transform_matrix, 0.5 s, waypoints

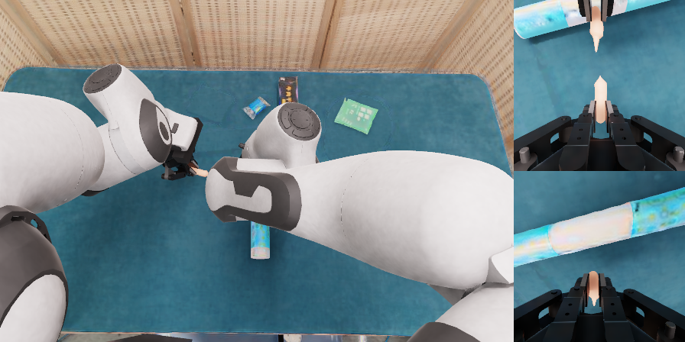R 454 67 86, 4 29 -96, -99 14 0, 11. L 468 193 80, -5 -29 -96, -99 15 1, 11. Camera 169 8 872, 36 3 -93, 12 -99 1
right matrix: -0.140 -0.989 0.038 0.454 -0.945 0.145 0.293 0.067 -0.296 0.005 -0.955 0.086; gripper: 0.011
left matrix: -0.137 -0.989 -0.048 0.468 -0.947 0.145 -0.286 0.193 0.290 0.006 -0.957 0.080; gripper: 0.011

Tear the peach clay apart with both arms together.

right matrix: -0.076 -0.997 0.025 0.425 -0.953 0.080 0.293 0.034 -0.294 -0.002 -0.956 0.112; gripper: 0.000
left matrix: -0.146 -0.988 -0.048 0.403 -0.945 0.154 -0.288 0.248 0.292 0.003 -0.956 0.077; gripper: 0.000
